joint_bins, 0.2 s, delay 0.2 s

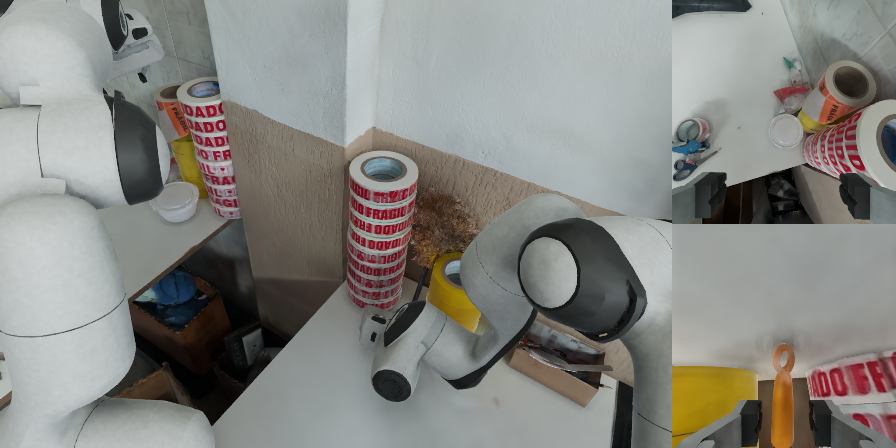R joints 14 40 22 -125 -137 121 27, 515 -10 42, 89 -3 -45, 8 99 10, 32. L joints 12 20 22 -80 -8 118 23, 625 670 482, 28 18 -94, 81 -57 13, 78. Camera -126 -6 873, 73 19 -66, 26 -97 0

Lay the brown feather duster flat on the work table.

128 128 128 128 128 128 128 0 128 128 128 128 128 128 128 255
